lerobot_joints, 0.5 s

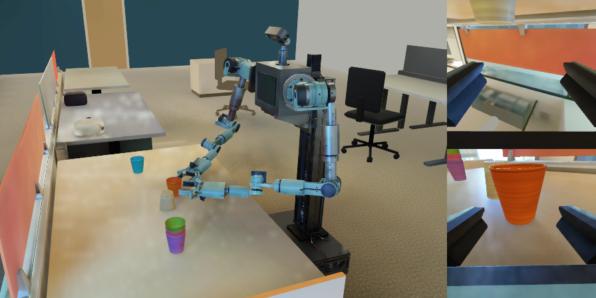R joints 101 -86 -118 -83 -3 7 21, 557 -39 46, 76 61 -22, 62 -78 -2, 71. L joints 90 89 -61 -92 -77 -18 -113, 622 200 131, 90 -44 2, 44 90 -1, 74. Torso joints 610. Base. Head 0 51. Camera 976 1739 884, -32 -88 -34, -94 34 0
{"right_j1.pos": 101.3, "right_j2.pos": -86.3, "right_j3.pos": -118.0, "right_j4.pos": -82.5, "right_j5.pos": -3.5, "right_j6.pos": 6.6, "right_j7.pos": 21.4, "right_grip.pos": 94, "left_j1.pos": 89.6, "left_j2.pos": 89.2, "left_j3.pos": -60.6, "left_j4.pos": -91.5, "left_j5.pos": -76.8, "left_j6.pos": -18.4, "left_j7.pos": -113.0, "left_grip.pos": 98, "t1.pos": 610.4, "forward.pos": 0.0, "left.pos": 0.0, "turn_left.pos": 0.0, "pan.pos": 0.0, "tilt.pos": 51.0}

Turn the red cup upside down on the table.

{"right_j1.pos": 102.2, "right_j2.pos": -86.7, "right_j3.pos": -118.9, "right_j4.pos": -78.7, "right_j5.pos": -4.6, "right_j6.pos": 1.1, "right_j7.pos": 21.6, "right_grip.pos": 100, "left_j1.pos": 89.6, "left_j2.pos": 89.2, "left_j3.pos": -60.6, "left_j4.pos": -91.5, "left_j5.pos": -76.8, "left_j6.pos": -18.4, "left_j7.pos": -113.0, "left_grip.pos": 100, "t1.pos": 610.4, "forward.pos": 0.0, "left.pos": 0.0, "turn_left.pos": 0.0, "pan.pos": 0.0, "tilt.pos": 51.0}
